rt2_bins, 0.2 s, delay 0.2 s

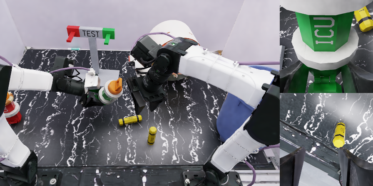R 180 -64 182, 20 29 -94, 49 -86 -16, 49. L 304 96 89, 12 -90 -41, -96 0 -28, 46. Camera -254 -10 708, 69 -6 -72, -2 -100 6

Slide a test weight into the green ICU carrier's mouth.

0 123 122 121 122 129 139 109 128 128 128 128 128 129 153
